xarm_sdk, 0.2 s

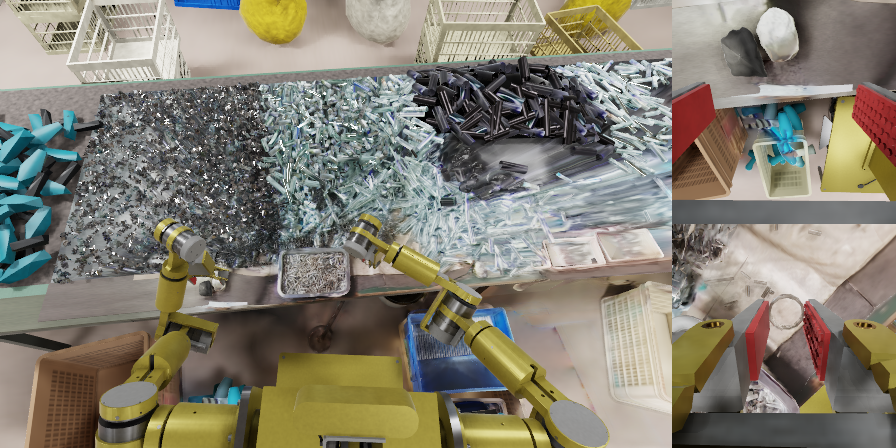R 518 -79 73, 8 -7 -99, -66 -75 0, 24. L 402 440 132, -4 0 -100, 2 -100 0, 83. Camera 48 33 1249, 46 0 -89, 3 -100 1
right.set_servo_cartesian([518.2, -79.0, 72.8, 179.9, -6.5, -41.2])
right.set_gripper_position(241)
left.set_servo_cartesian([401.7, 440.2, 132.1, -179.8, 2.1, 1.2])
left.set_gripper_position(850)

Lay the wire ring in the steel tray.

right.set_servo_cartesian([512.7, -44.5, 74.5, 180.1, -8.8, -19.7])
right.set_gripper_position(216)
left.set_servo_cartesian([401.7, 440.1, 132.1, -179.9, 2.2, 1.2])
